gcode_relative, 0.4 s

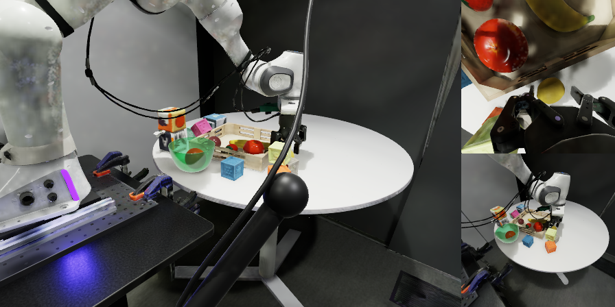R 671 -192 26, 0 0 -100, 97 -25 0, 78. Camera -168 -680 437, 69 62 -39, 67 -74 0

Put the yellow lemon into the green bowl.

G91 G1 X-0.3 Y0.2 Z0.1 A0.0 B0.0 C0.0 S77.5
